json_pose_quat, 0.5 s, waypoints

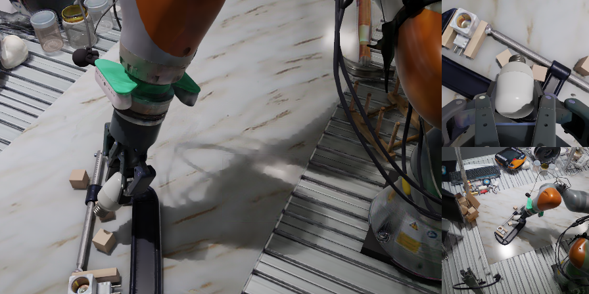R 489 216 107, 22 37 -90, 86 -51 0, 46. Camera 82 549 750, 34 -57 -75, -89 -46 -5
{"arm": {"position": [0.489, 0.216, 0.107], "rotation": [0.111, -0.847, -0.484, -0.193], "gripper": 0.046}}

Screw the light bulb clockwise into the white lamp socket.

{"arm": {"position": [0.492, 0.215, 0.124], "rotation": [0.109, -0.847, -0.483, -0.193], "gripper": 0.006}}
